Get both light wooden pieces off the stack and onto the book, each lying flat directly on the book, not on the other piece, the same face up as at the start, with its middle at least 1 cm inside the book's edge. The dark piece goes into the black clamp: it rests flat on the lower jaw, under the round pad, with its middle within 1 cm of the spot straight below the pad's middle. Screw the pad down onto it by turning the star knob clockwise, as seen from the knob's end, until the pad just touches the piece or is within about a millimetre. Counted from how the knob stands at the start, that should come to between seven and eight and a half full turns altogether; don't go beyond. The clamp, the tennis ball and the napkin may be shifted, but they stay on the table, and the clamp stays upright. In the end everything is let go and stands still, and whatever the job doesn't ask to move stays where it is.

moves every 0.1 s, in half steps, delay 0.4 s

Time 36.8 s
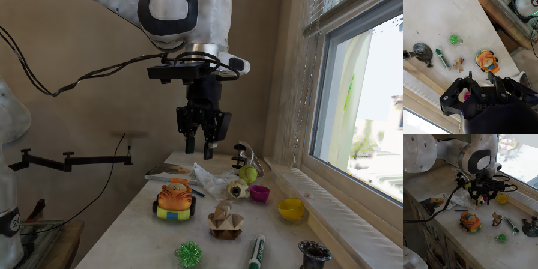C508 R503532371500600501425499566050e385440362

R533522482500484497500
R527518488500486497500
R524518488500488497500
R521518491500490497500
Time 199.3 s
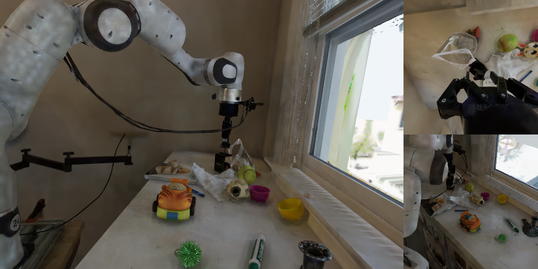C508 R526545472500600499484499401065e438462393

R503500503
R503500503
R503500503501506501490
R503500503501512501490
R503500503501512501471
R501500504501510501478
R500500506503508500482
R500500506503506500492
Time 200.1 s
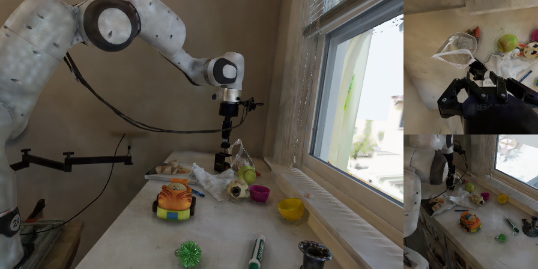C508 R526545472500600499483499401058e438462392

R498500504
R498500504
R498500504
R497500503
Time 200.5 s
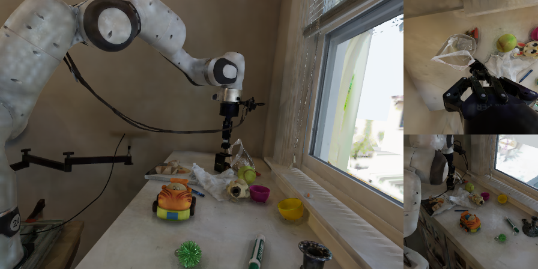C508 R527545472501600499480500402032e438462392

hold
hold
hold
hold
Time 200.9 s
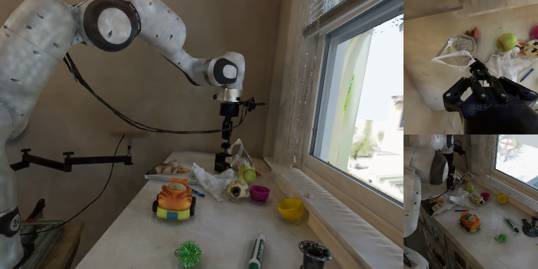C508 R527545472501600500479500402032e438462392

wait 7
R499504499499512501468
R499506499499524501468
R499506499499540501469
R499508499499548501469
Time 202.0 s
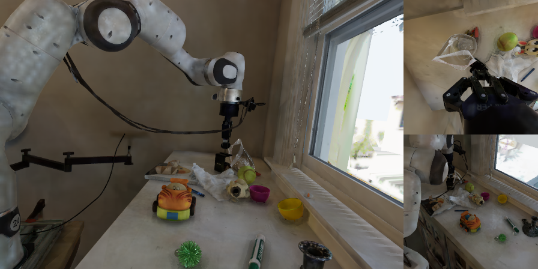C508 R527545473500600500479501402032e438462393

R499508499499582501469
R499508499500612500490
R499508499500634500490
R499508499500644500490
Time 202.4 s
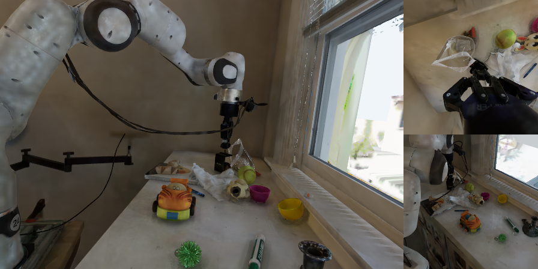C508 R527545473500600500467500406031e438462393

R499508499500648500490
R497508500499650501490
R497508500499650501490
R496508498499652501490
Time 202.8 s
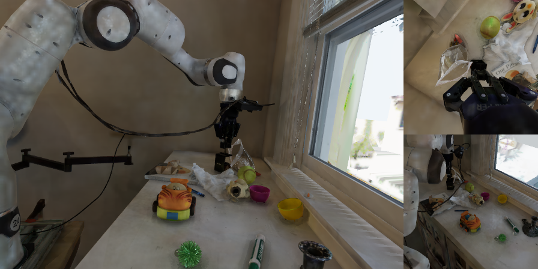C508 R527545473500600500423500437031e437462394

R496508498499652501490
R496508498497652500490
R494508500497652500490
R494508500497652500490
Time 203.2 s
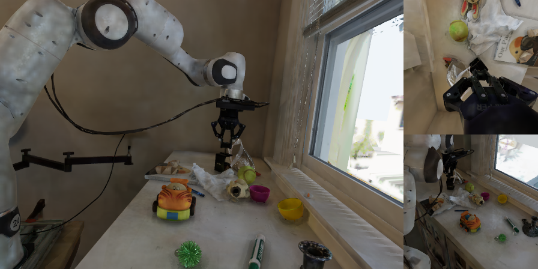C508 R527545473500600500400500508031e435462396

R494508500500650500490
R494508500500650500490
R494510500500650500490
R493510498499652501490
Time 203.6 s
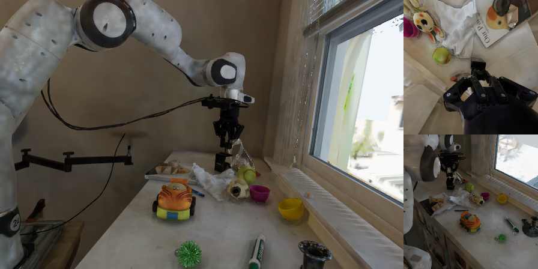C508 R527545473499600500435500576031e434462398

R490510498499652501490
R489510500499652501490
R489510500499650501490
R487510498497650503490
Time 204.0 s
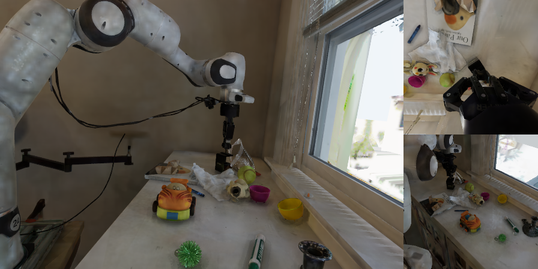C508 R528545473500600501506499600031e432462400

R487510498498650504490
R487510498498652504490
R487510498498628504490
R487510498497602503490
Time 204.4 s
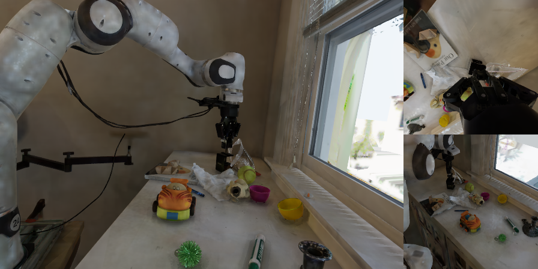C508 R528545473501600501574499567031e431461402

R487510498496562504490
R487510498496534504490
R489510497496516504490
R489510497496508504490
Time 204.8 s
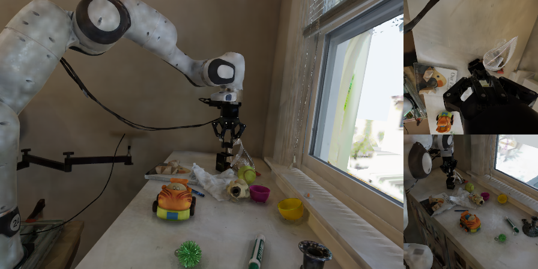C508 R528545473501600502600499501031e429461404

R489510497496504504490
R489510497
R489510497
R489510497
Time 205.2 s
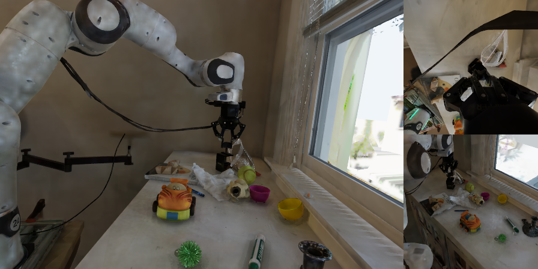C508 R528545473502600502598499481031e429461404

R490510498
R492510497
R496508498
R499508499
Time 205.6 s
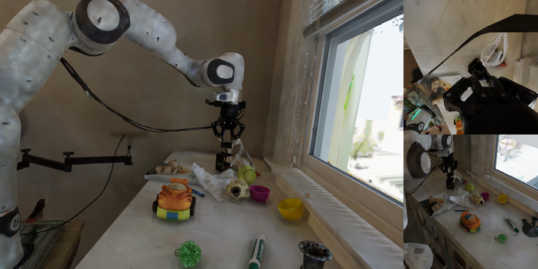C508 R527545473501600501598499480031e429461404

R499508499
R500508500
R500508500
R500508500
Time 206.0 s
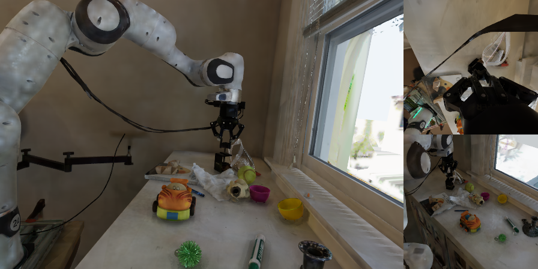C508 R526545473500600501598500480031e429461404

R500508500
R500508500
R500508500
R500508500
R500508500
R500506500500498500534
R500504500500498500534
R500488500500498500534
R506466503501500499525
R510442502503500497515
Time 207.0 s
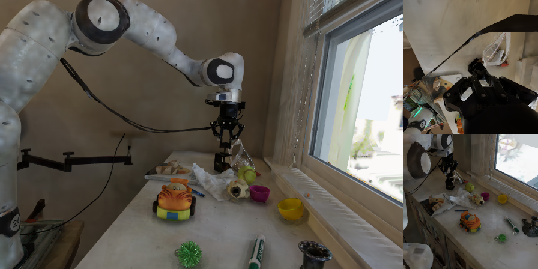C508 R526545473500600500598500480031e429462404

R513426502504500496506
R516430502506484494500
R516438499506468494500
R516452496504428496500
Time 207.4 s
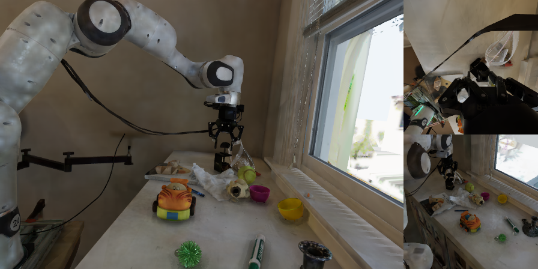C508 R524547473497600498598502480062e429462405

R514460495504394496500
R514466492504370496500
R514468492504358496500
R514468492506354494500
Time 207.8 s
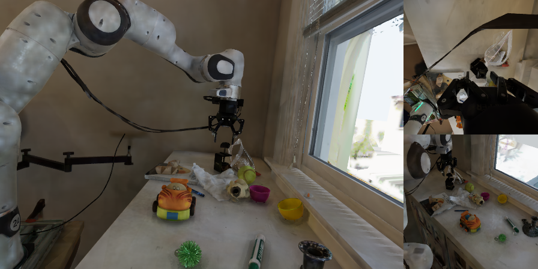C508 R524541474497600499599502488065e429462405

R516468493507352496500
R516466493507352496500
R519466493507350493500
R519466493507350493500
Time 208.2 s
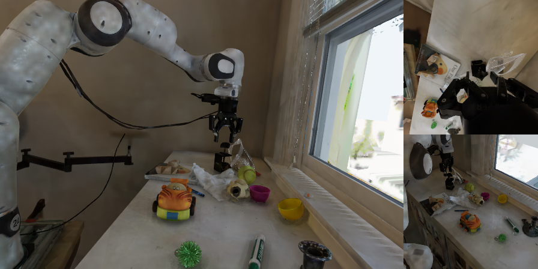C508 R524541474497600498588504547065e430462404

R520468495507350493500
R520468495507352493500
R521468496507352493500
R521468496509350492500
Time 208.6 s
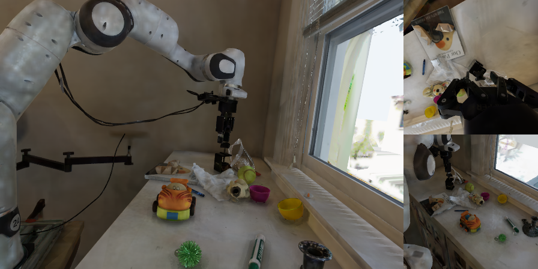C508 R524541473495600498534504594065e432462402

R523468495509350492500
R524468496509350492500
R526470495507352490500
R524472496507352490500
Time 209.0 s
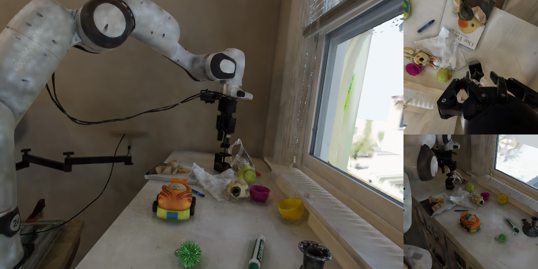C508 R524541473495600497463500593065e433462400

R524472496507350490500
R524474496507350493500
R523476495507350493500
R523478495507352493500
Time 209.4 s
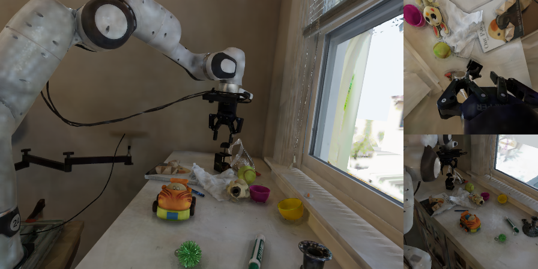C508 R524540473495600498410497544065e434462398

R523478495506352492500
R521476493506352492500
R521476493504350493500
R521484493504376493500
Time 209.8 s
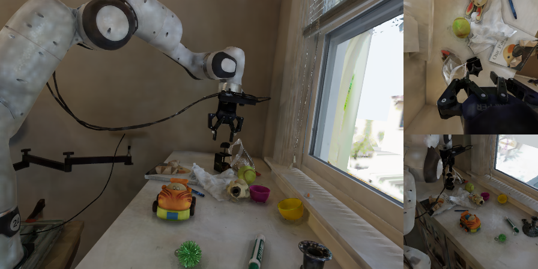C508 R524540474496600498404496472065e435462396

R521492493504404493500
R521502496504436493500
R520506495504458493500
R521506496506472492500
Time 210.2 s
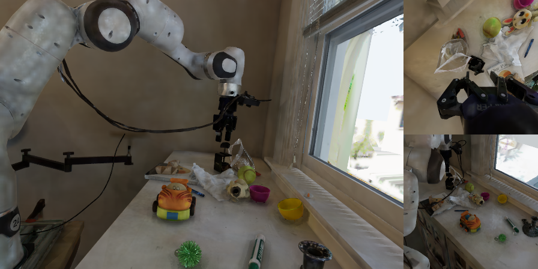C508 R524540474497600498447497415065e437462395

R523502498506478492500
R526498498506484489500
R526498498506488489500
R524498499506492489500
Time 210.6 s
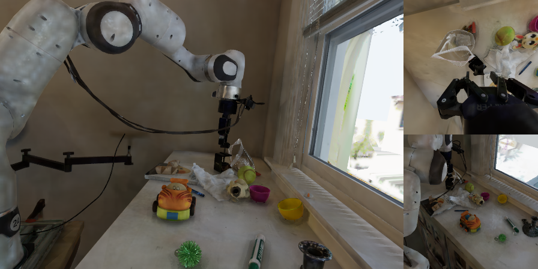C508 R523543473496600497476496403065e438463394

R524494499506492489500
R525488501506494489500
R525482501506494489500
R525480501507494487500
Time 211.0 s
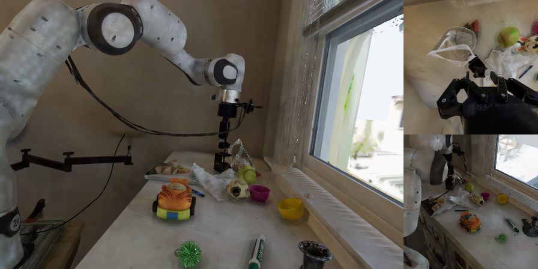C508 R523546473495600497481496402065e439464394

R525478501507494487500
R525478501506494489500
R518478496506494492500
R510482493503496494500
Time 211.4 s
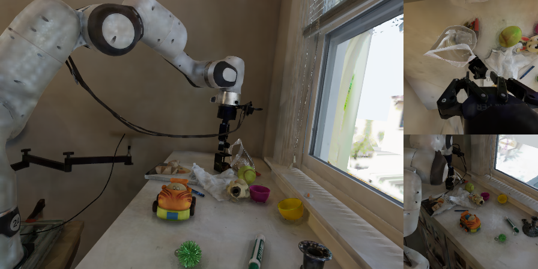C508 R523548473495600497481496402065e439464394

R503486494
R499494496
R496500498
R497502500
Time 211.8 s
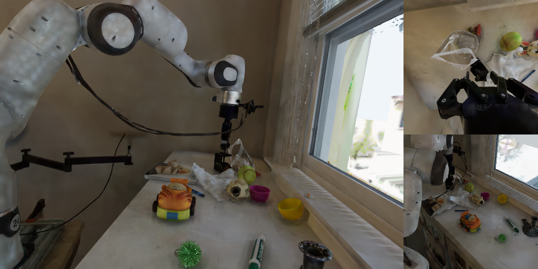C508 R526546474499600500483499401065e439464394

hold
hold
hold
hold
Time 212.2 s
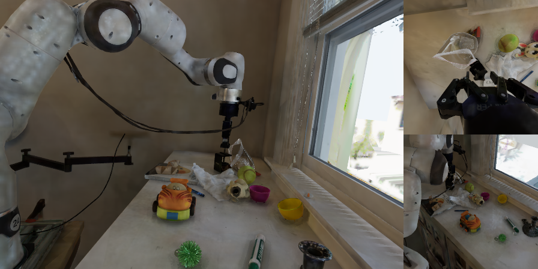C508 R526545473500600500484500401065e438462393

R501500501500506500490
R501500501500512500490
R501500501500512500471
R501500501500510500478
R501500501500508500482
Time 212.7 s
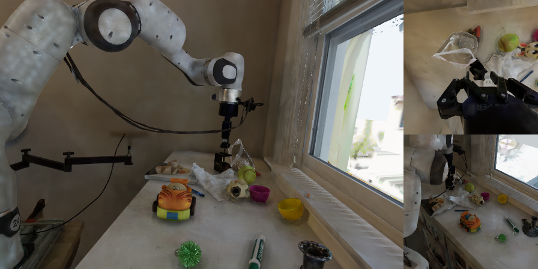C508 R526545473500600500484500401063e438462393

R501500501500508500492
hold
hold
hold
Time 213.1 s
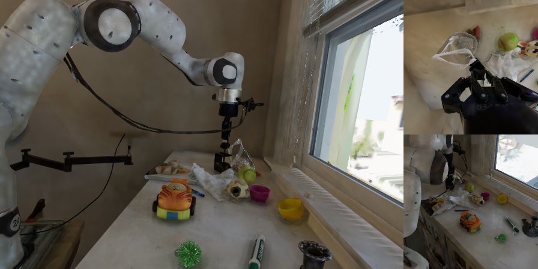C508 R526545473500600500481500402037e438462393

hold
hold
hold
hold
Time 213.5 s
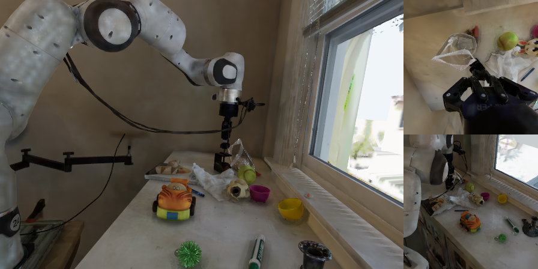C508 R526545473500600500479500402032e438462393

hold
hold
hold
hold
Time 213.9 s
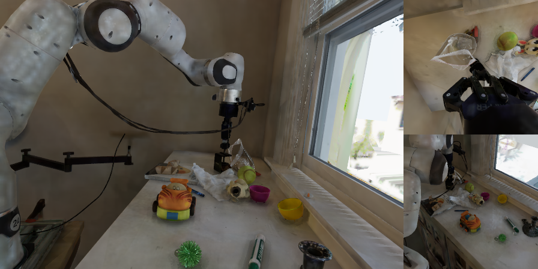C508 R526545473500600499478500402032e438462393

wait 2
R500502503501512501468
R500504500501524501468
R500508500500538500469
R500510500500546500469
R499510501500580500469
R500510500500610500490
R500510500500632500490
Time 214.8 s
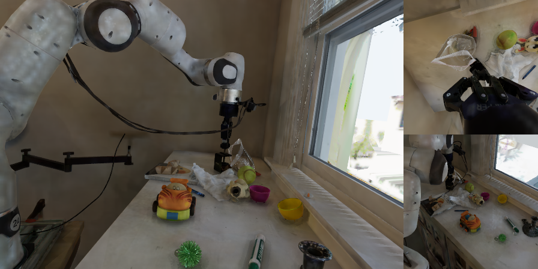C508 R526545473500600500472500404031e438462393

R500510500500644500490
R500510500500648500490
R499510499500650500490
R497510500499650499490
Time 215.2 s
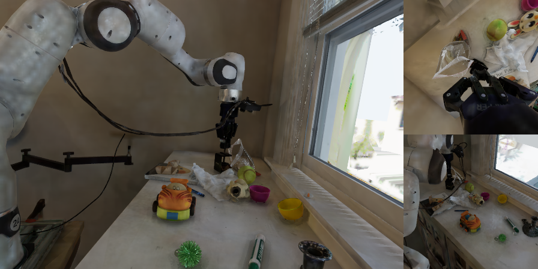C508 R527545473500600500435500424031e437462394

R497510500499650499490
R497510500499652499490
R499510499500652500490
R499510499500652500490
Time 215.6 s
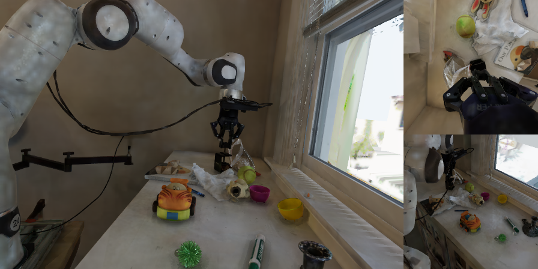C508 R527545473500600500401499489031e436462396

R497510497500650500490
R496510498499650499490
R496510498499650499490
R493510498499650499490
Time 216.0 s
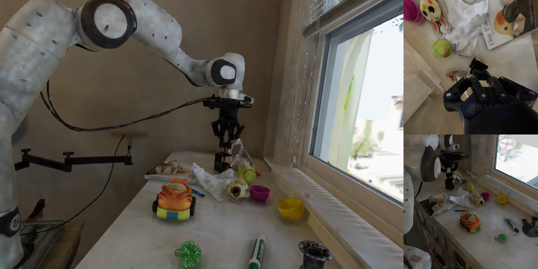C508 R527545473499600500421500562031e434462398

R493510498499652501490
R493510496499652501490
R492510494499650501490
R492510494499650501490
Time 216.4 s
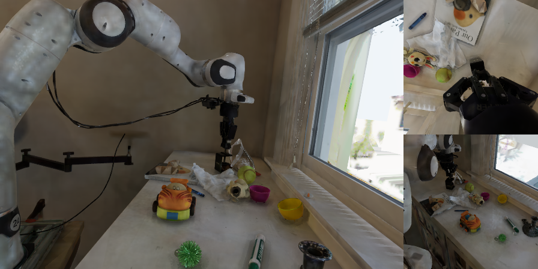C508 R527545473500600500487500599031e433462400

R490512496499650501490
R489512497499652501490
R489512497498652504490
R489512497498626504490
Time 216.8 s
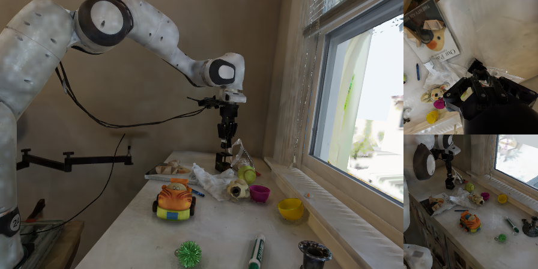C508 R527545474500600501560499580031e431462402

R489512497498602504490
R487512495498562504490
R487512495497534503490
R487512495496516504490
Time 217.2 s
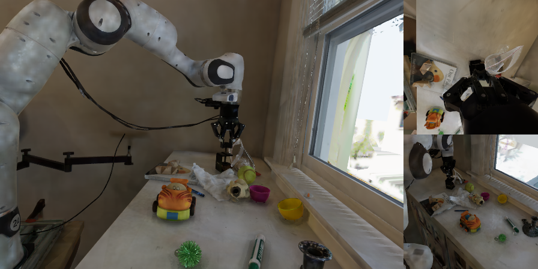C508 R527545474501600501599499516031e430462404

R487512495497508506490
R487512495497504506490
R487512495
R487512495
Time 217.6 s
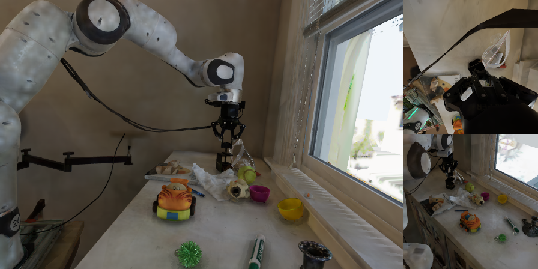C508 R528545474502600501598499482031e429462404

R489510497
R490510496
R492510497
R494510500
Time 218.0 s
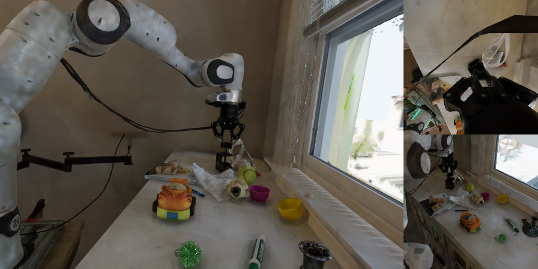C508 R527545474501600501598499480031e429462405

R497510500
R497508500
R497508500
R497508500
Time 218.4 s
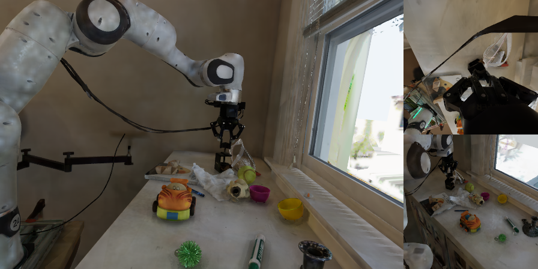C508 R526545473500600501598500480031e429462405

R497508500
R497508500
R497508500
R497508500
R497508500
R499508501
R499506501500498500534
R499504501500498500534
R499488501500498500534
R506464503501500499525
R513440502503500494515
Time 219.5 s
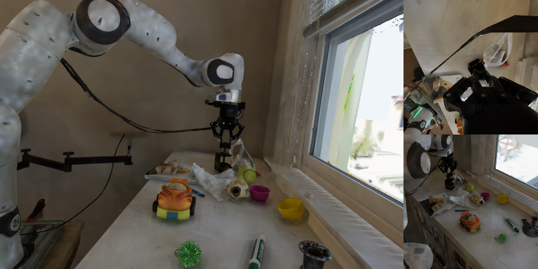C508 R526545473500600500598500480031e429462405

R516424502504500493506
R516426502504484493500
R516434499504468493500
R516448499503428494500
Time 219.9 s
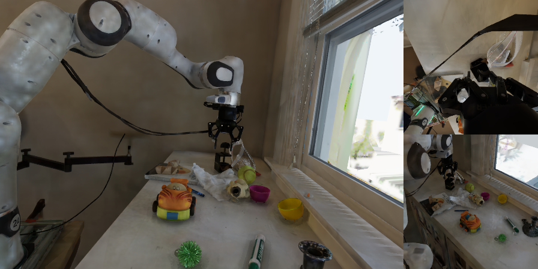C508 R524547473497600498598503480062e429462405

R517460498503394494500
R519466493503370494500
R520468492504358493500
R520468492504354493500
